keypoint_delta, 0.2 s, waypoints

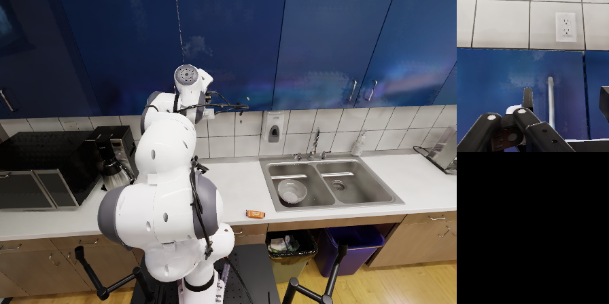R -146 369 921, -6 58 81, -99 4 -11, 61. Camera 1219, 0 57 82, 100 0 0

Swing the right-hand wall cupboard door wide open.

R500487520495501499504495504
